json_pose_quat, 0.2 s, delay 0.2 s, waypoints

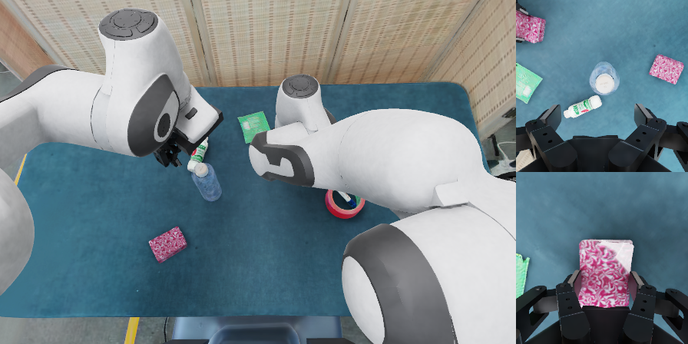R 585 -109 39, 0 0 -100, -82 -57 0, 53. L 517 121 251, 0 0 -100, -78 62 0, 85. Camera 213 -37 843, 38 2 -92, -1 -100 -3
{"right": {"position": [0.585, -0.109, 0.039], "rotation": [0.000, -0.886, 0.464, -0.001], "gripper": 0.053}, "left": {"position": [0.517, 0.121, 0.251], "rotation": [0.000, -0.433, 0.901, 0.001], "gripper": 0.085}}

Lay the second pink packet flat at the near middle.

{"right": {"position": [0.522, -0.081, 0.073], "rotation": [0.000, -0.831, 0.556, 0.001], "gripper": 0.013}, "left": {"position": [0.518, 0.121, 0.251], "rotation": [-0.002, -0.434, 0.901, 0.003]}}
